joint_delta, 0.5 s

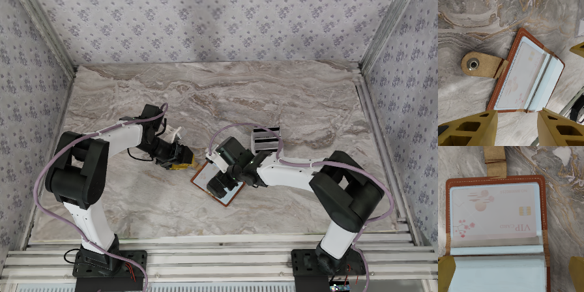R joints 48 98 51 -14 -1 -2, 258 -16 39, 31 37 -88, 77 -64 0, 91. L joints -19 106 61 -37 44 -13, 288 95 60, -11 -69 -71, -8 -71 70, 29. Camera -166 -7 970, 50 0 -87, 0 -100 -1

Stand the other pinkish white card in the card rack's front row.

R504524500540494496500 L500500500500500500499
